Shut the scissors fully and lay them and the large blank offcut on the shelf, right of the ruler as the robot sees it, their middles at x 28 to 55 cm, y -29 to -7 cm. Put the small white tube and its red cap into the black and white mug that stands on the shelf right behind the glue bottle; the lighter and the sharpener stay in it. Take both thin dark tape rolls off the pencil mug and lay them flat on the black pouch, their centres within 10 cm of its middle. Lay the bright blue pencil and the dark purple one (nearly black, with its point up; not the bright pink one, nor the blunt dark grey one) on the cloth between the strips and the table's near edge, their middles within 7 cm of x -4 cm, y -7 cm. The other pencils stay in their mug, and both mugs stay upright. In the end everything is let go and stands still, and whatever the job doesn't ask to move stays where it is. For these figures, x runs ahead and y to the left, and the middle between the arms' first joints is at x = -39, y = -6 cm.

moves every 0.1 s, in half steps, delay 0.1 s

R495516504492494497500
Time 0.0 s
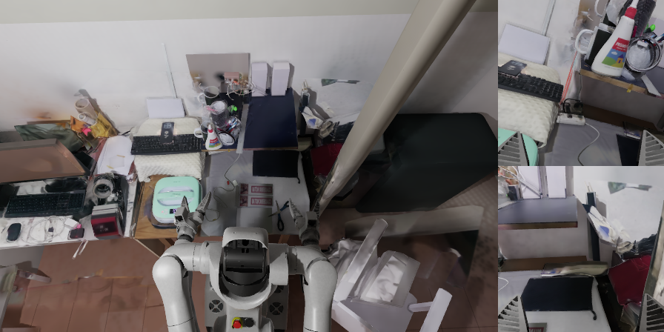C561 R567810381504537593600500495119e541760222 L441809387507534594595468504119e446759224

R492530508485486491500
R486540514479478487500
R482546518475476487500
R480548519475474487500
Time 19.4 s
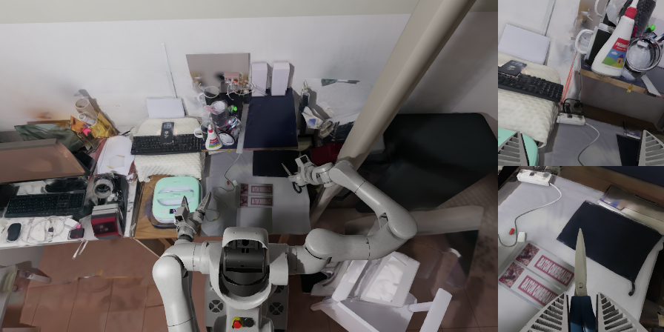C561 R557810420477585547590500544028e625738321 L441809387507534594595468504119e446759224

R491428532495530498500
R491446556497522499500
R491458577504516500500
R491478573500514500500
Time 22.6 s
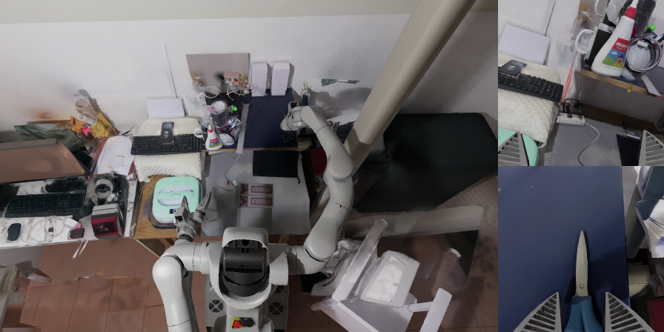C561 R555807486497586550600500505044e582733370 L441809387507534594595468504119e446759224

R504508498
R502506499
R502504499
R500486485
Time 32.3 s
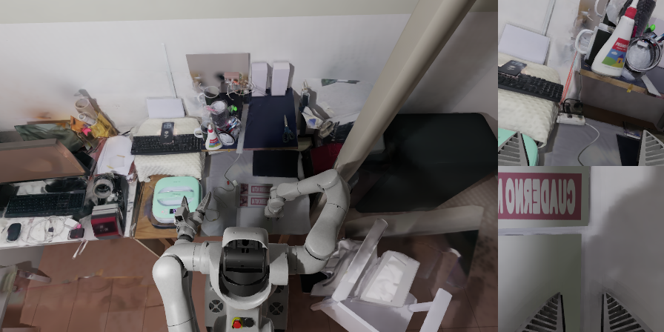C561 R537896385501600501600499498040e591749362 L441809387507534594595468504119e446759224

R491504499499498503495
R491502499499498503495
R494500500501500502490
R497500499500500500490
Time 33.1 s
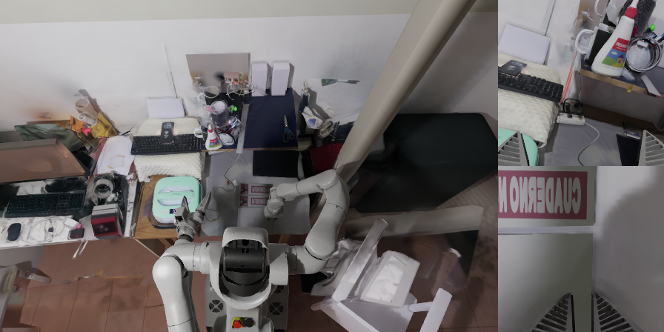C561 R535896385500600500600500498016e591750362 L441809387507534594595468504119e446759224

R500502500500500500492
R499502498500500500493
R497502499501500502494
R496502500501500502495
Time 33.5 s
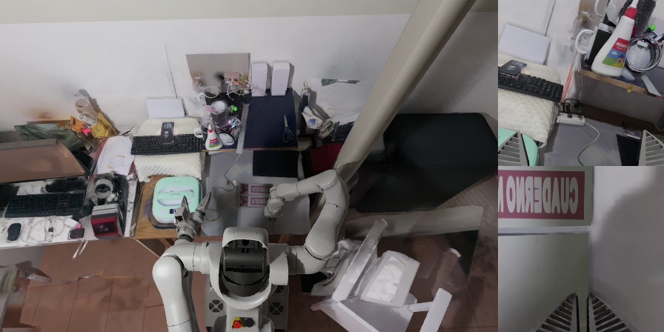C561 R536897385501600501600499498008e591750362 L441809387507534594595468504119e446759224

R496500500501500502495
R496500500501500502495
R488470498500500500505
R480440499
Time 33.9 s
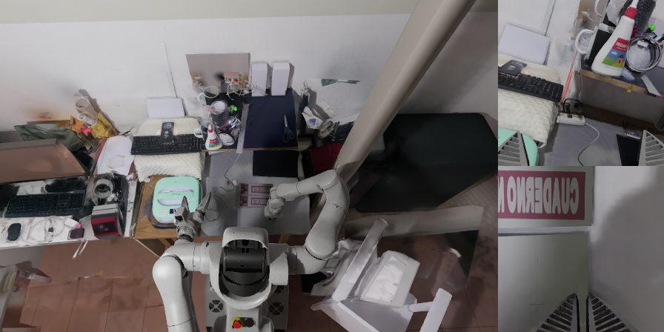C561 R535896384501600500600499499008e591748362 L441809387507534594595468504119e446759224

R474408511503492501500e520454502
R469392519505486502500e520444502
R470388517504478500500
R469386519506472500500
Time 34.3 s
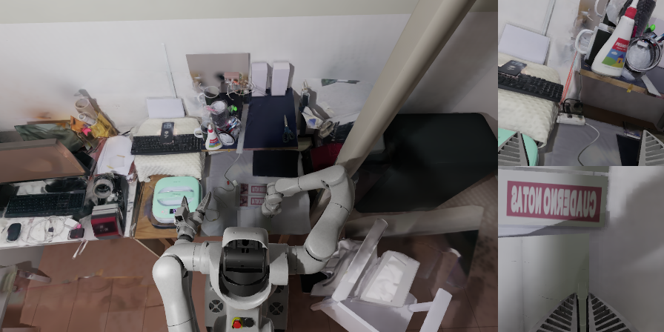C561 R530877385501600502600499507008e593739363 L441809387507534594595468504119e446759224

R466384523508470499500
R466384523508470499500
R467386520506470500500
R468388517506470500500
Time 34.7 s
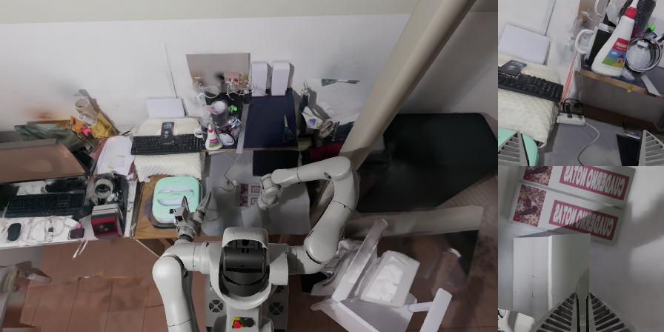C561 R524856388500600506596498528008e592725365 L441809387507534594595468504119e446759224

R475408517506476500500
R479426513506480498500e480430504
R490458506502488499500e484452502
R495482504
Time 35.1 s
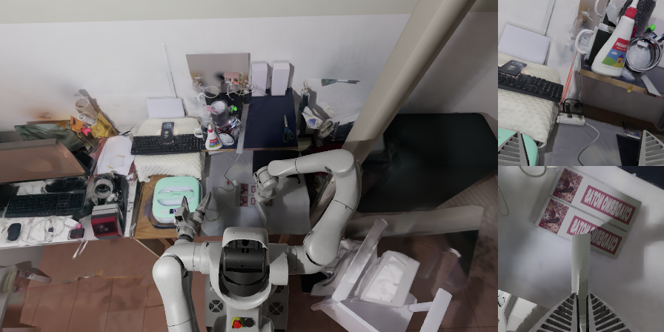C561 R520842391500600509591496540008e590715366 L441809387507534594595468504119e446759224

hold
hold
hold
hold
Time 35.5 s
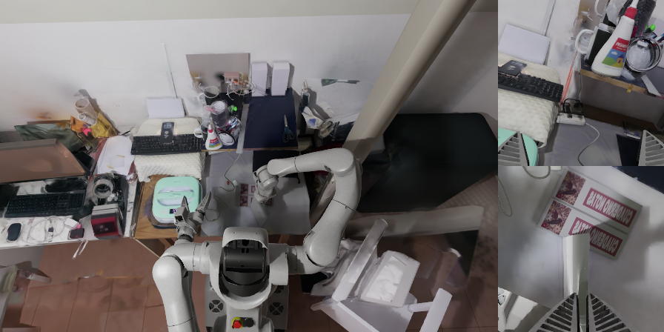C561 R520841390500600508591497541008e590713366 L441809387507534594595468504119e446759224

hold
hold
hold
hold
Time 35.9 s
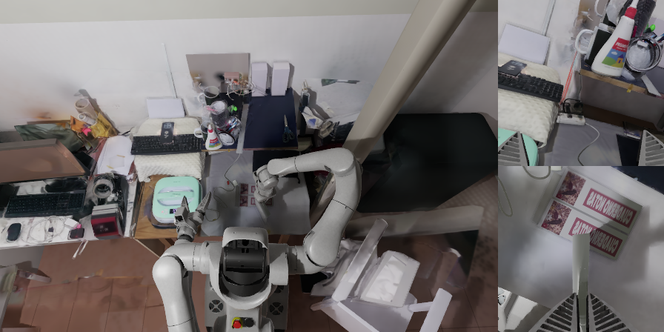C561 R520841391500600509591497541008e590713366 L441809387507534594595468504119e446759224

hold
hold
hold
hold
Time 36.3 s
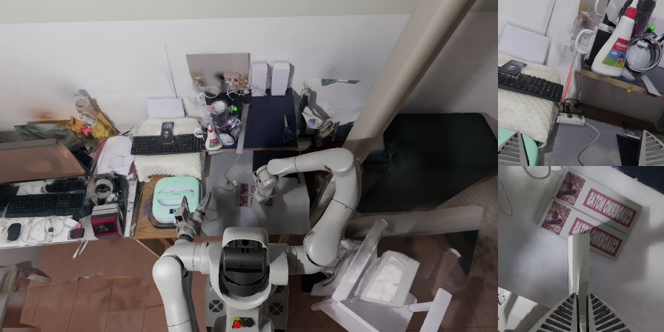C561 R520841391500600509591497541008e590713366 L441809387507534594595468504119e446759224

hold
hold
hold
hold
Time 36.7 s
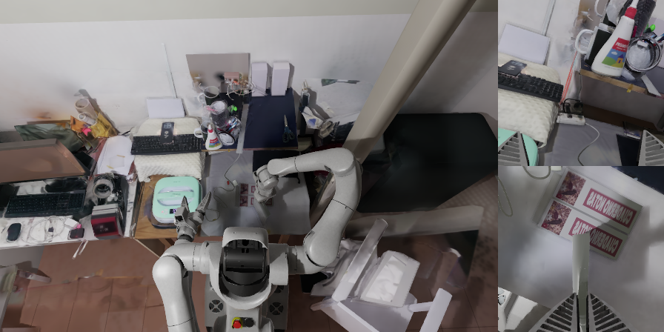C561 R520841391500600509591497541008e590713366 L441809387507534594595468504119e446759224

hold
hold
hold
R500478511503492497500
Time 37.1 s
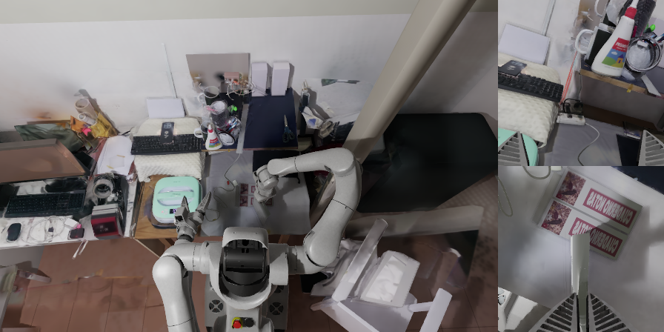C561 R520841391500600509591497541008e589712366 L441809387507534594595468504119e446759224

R501456523505482496500
R499430539507472495500
R499416550508464494500
R500408552510462494500e484440492
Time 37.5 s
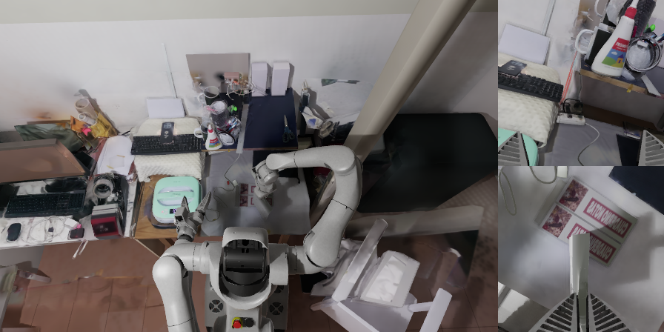C561 R521830396502599512582492556008e587706365 L441809387507534594595468504119e446759224

R501408549510462494500e485448491
R500408552512462493500
R501410549510462494500
R501412549510464492500
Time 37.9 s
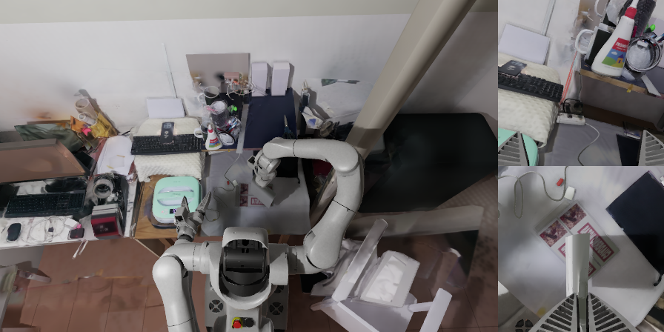C561 R521812405502598519563484576008e585697364 L441809387507534594595468504119e446759224

R504412550510464492500
R503418559511464491500
R504424563513466490500
R505438574515470489500e491490499
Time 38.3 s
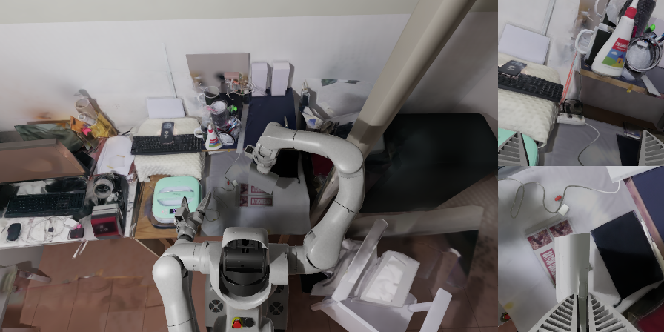C561 R521795418502596528540473587008e583694363 L441809387507534594595468504119e446759224

R506448582517472489500e490482498
R499456581518476491500
R495468571517482493500
R491474568517484495500
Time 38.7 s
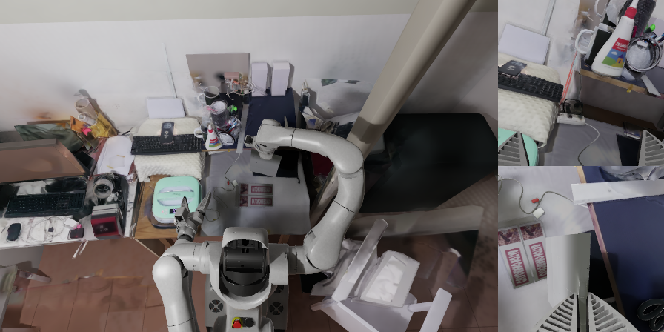C561 R522786434504592540524461589008e581692363 L441809387507534594595468504119e446759224

R493484542512490497500e490468487
R494486544511490495500e488464486
R491470567517486495500
R490472576517484495500
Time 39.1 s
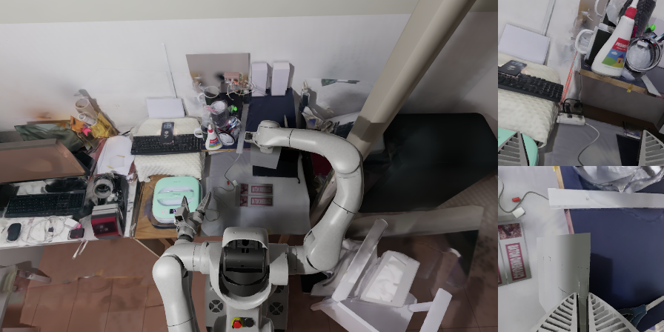C561 R523783445504587549515451586008e580688362 L441809387507534594595468504119e446759224

R492486542509490496500
R494494544509492496500
R496498564512490497500
R496502575514490497500
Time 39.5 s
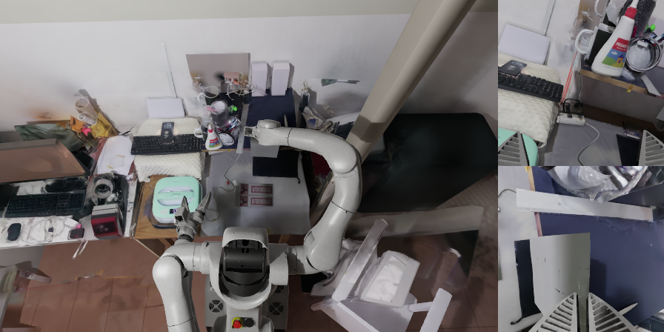C561 R523781457503583556508444583008e578688362 L441809387507534594595468504119e446759224

R493508542507494497500
R495516541506496500500
R497522560508496499500
R499528572508496499500
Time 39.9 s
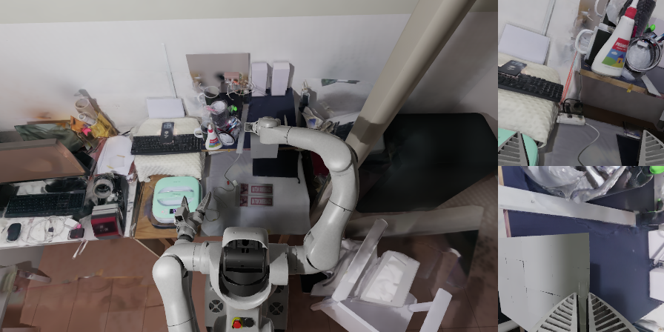C561 R523782468503579561504439579008e577692364 L441809387507534594595468504119e446759224

R493520542
R495526539504498500500
R495530556507500501500
R498538568507500501500
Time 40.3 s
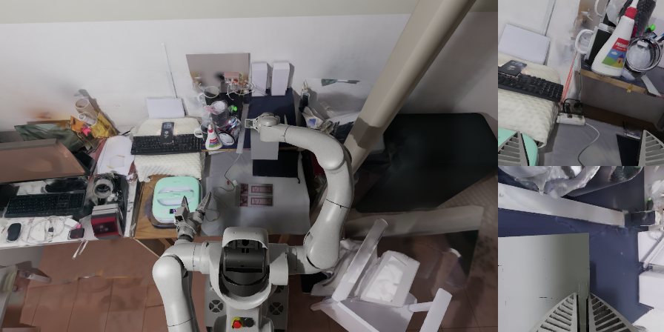C561 R523786478503576564504436576008e574698368 L441809387507534594595468504119e446759224

R497526540e492544516
R496530538504498500500e492546516
R497536551506500500500
R496536549506498500500
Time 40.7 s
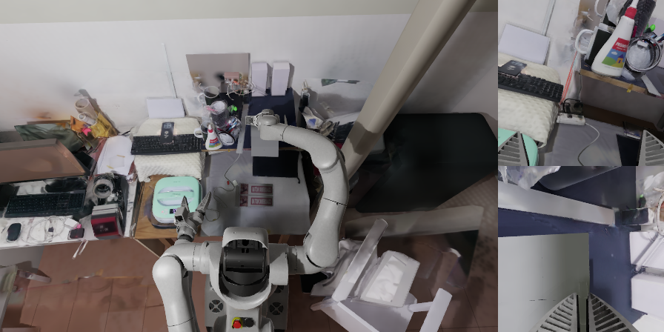C561 R524790489503574568504432573008e571706371 L441809387507534594595468504119e446759224

R496538547506498500500
R497540555509498501500
R496548558509498501500
R496552554508498499500
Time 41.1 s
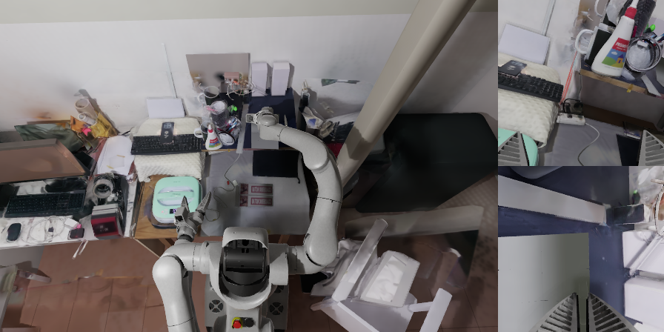C561 R524796499503569572504428569008e567715373 L441809387507534594595468504119e446759224

R496550549508500499500
R494548548509500501500e470574506
R494534526504498500522e484552502
R493524503499498503522
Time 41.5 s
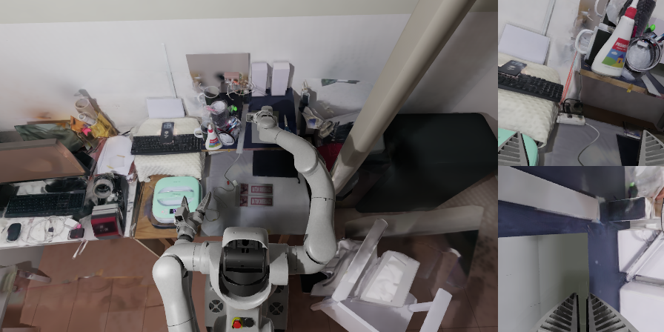C561 R525803509504565576503424565015e562725375 L441809387507534594595468504119e446759224

R492510497498498501514
R496504500
R494504500
R493504499
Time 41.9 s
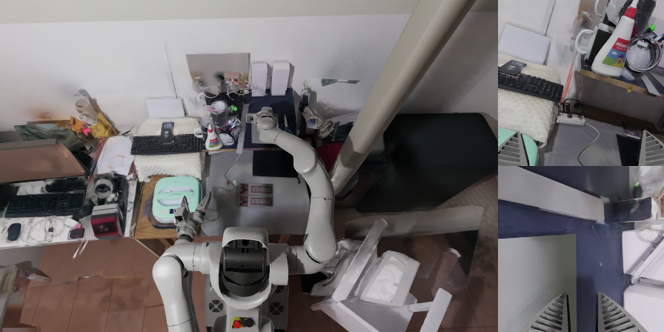C561 R525804508504566575503425566028e562727375 L441809387507534594595468504119e446759224

R495504498
R497476486
R498450475
R506416463504496500500
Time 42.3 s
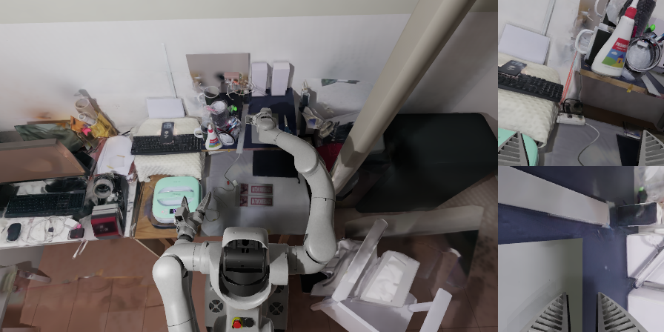C561 R523802505503567574502425567028e566723374 L441809387507534594595468504119e446759224

R509404453507490497500
R510414457507490497500
R511430465507490497500
R514460481503494497500
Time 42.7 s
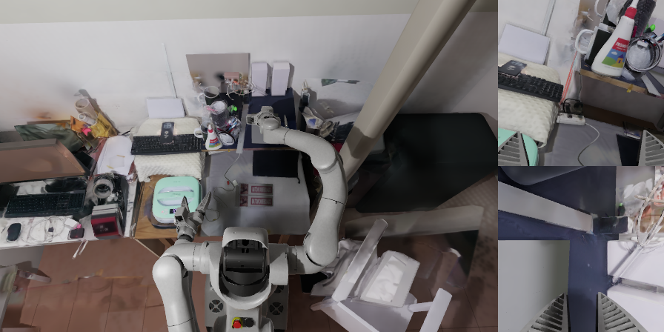C561 R523788496497564577496423564028e575711371 L441809387507534594595468504119e446759224

R512480497
R507492501e506508500
R505496502e506510500
R507504497
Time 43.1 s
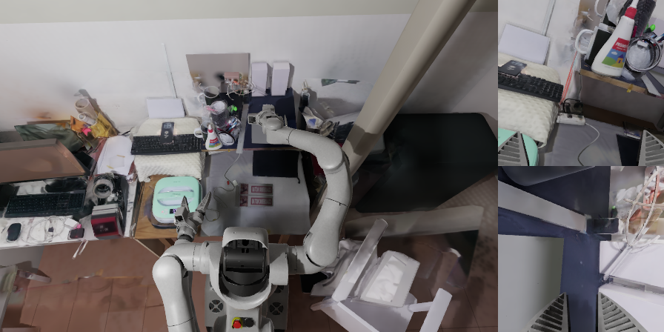C561 R524784496497563578494422563028e578709370 L441809387507534594595468504119e446759224

R506504498
hold
R503496501
hold
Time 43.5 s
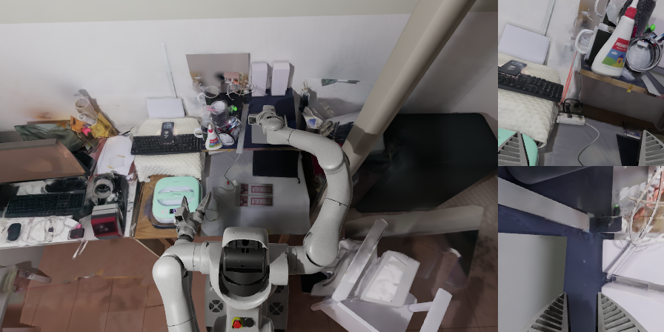C561 R524785495498564577495423563028e578709370 L441809387507534594595468504119e446759224

hold
hold
hold
hold
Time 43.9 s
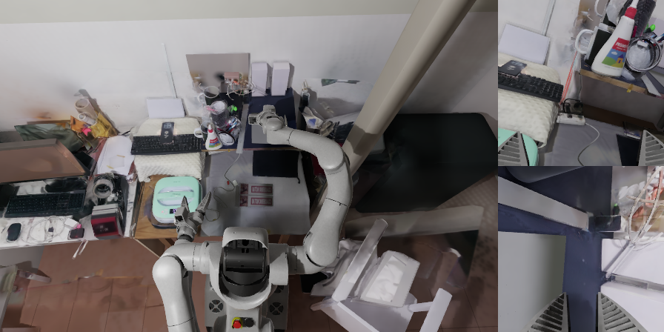C561 R524785495498563577495423563028e578709370 L441809387507534594595468504119e445761225

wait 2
L509524516493504503500
L519548531486508508500
L517534530490508506500e437562535
L518532534490508506500e430566544
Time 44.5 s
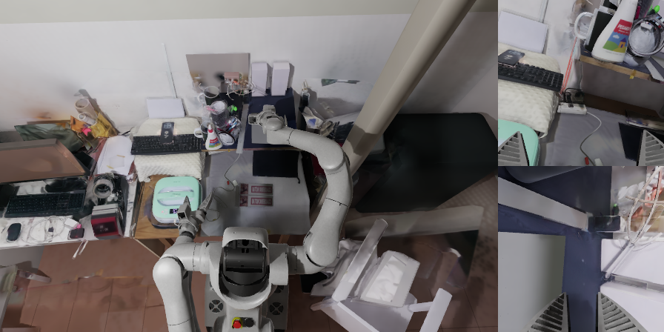C561 R524785495498563577495423563028e578709370 L443815391509541591596471503119e441769230

L524550538484510509500
L527556545484512509500
L518534534492508506500
L516534533492506506500
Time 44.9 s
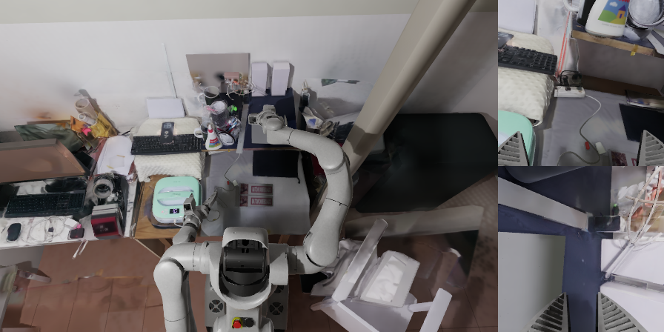C561 R524785495498563577495423563028e578709370 L447825397513550586597476500119e432783242

L522550537486506508500e476562577
L525556544485508511500e476568594
L518534534492506506500
L517534532493500505491
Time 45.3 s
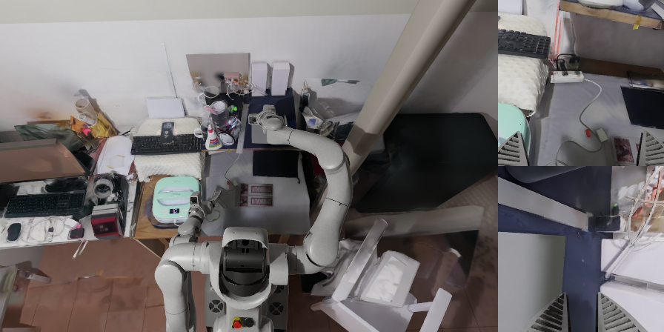C561 R524785495498563577495423563028e578709370 L451834404514558580598481497119e429793255

L525548533492498508491
L531556537490498508495
L518538527493498505500
L520536527495494504488
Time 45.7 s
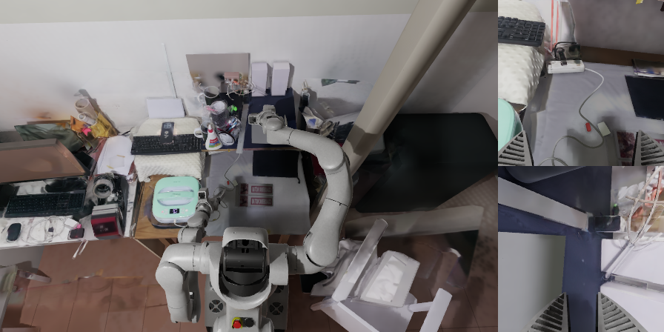C561 R524785495498563577495423563028e578709370 L457843409510563577599485499109e432799265

L527546530494492507488
L536552535494490507494
L522534528498492505500
L526534526499490503485e521510526
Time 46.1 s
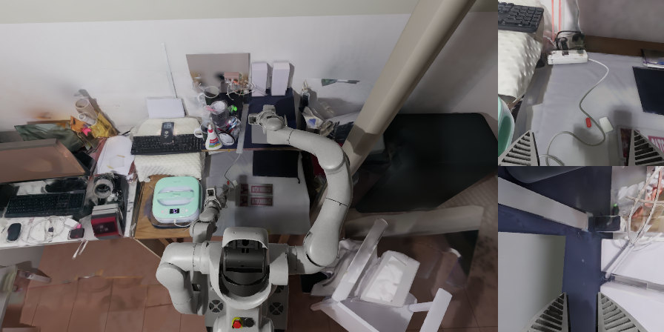C561 R524785495498563577495423563028e578709370 L463853414504566575599489505097e438802273

L531544528500486504485e529510529
L541552531500484504493
L524534522500488504500
L529534523502486504484
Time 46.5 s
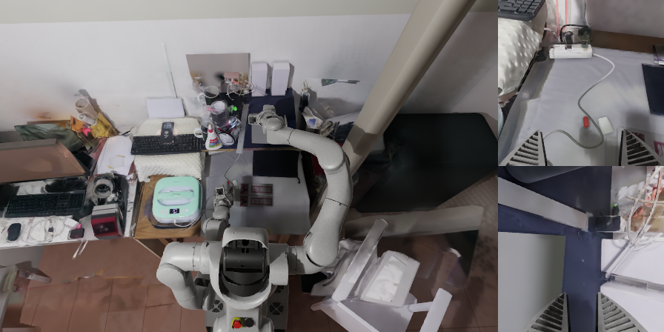C561 R524785495498563577495423563028e578709370 L469861419495567574599492514081e445804279

L535542527502482506484
L548552528500482504492e532508556
L531534522501488502500e505508550
L526532526502486504484
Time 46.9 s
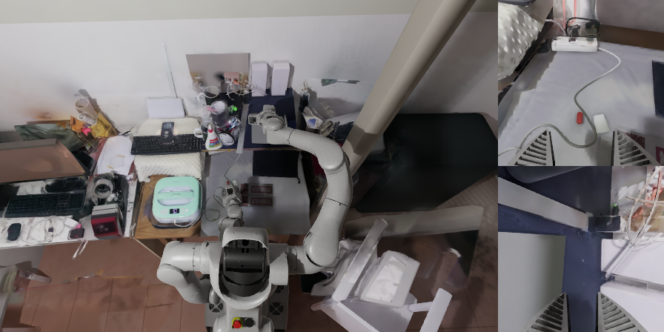C561 R524785495498563577495423563028e578709370 L476870423485566574597495525064e452805286

L530538526502484506484
L543536526502486504491e530500561
L531528522502488504500e516500559
L517516519501492502500
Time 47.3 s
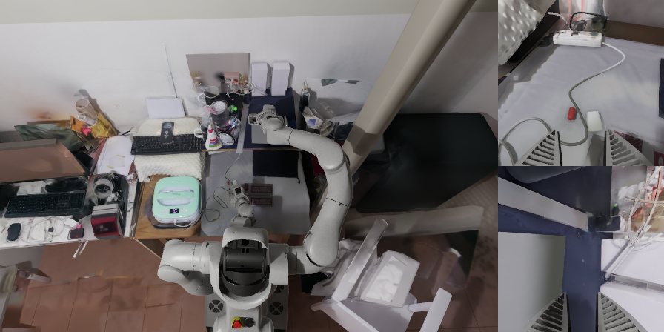C561 R524785495498563577495423563028e578709370 L482877427475565572594498534046e457805295

L515514515501494502491
L515514511501494502491
L513512510501494502495
L511508511501494502500e502498532
